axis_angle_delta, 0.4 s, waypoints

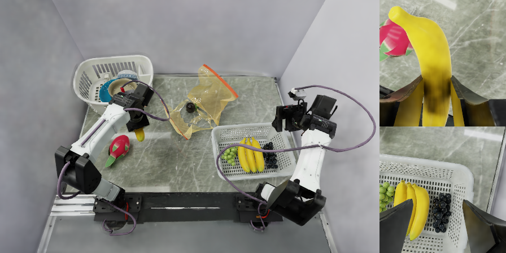R 278 -387 242, 72 15 -67, 19 -98 -1, 69. L 283 221 194, 38 25 -89, 43 -90 -7, 35. Camera -174 12 962, 51 -2 -86, -1 -100 1

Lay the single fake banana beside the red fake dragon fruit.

right position: 0.0 0.0 0.0; rotation: 0.60 0.80 0.01 0.1; gripper: 7.0
left position: -1.3 14.2 -5.3; rotation: 0.08 0.11 -0.99 11.5; gripper: 0.0
